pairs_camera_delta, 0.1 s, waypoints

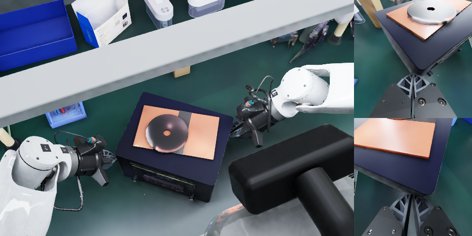R 158 49 963, -60 46 66, -9 -85 51, 0. L -166 109 909, 51 5 86, 58 72 -38, 0. Camera 951, 0 -49 -87

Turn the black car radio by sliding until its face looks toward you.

R: position x=-18 y=-18 z=-13 rotation rx=+1.5 ry=-2.5 rz=+1.5 | L: position x=+8 y=+3 z=-11 rotation rx=+0.0 ry=+0.4 rz=+0.3 grip=+1
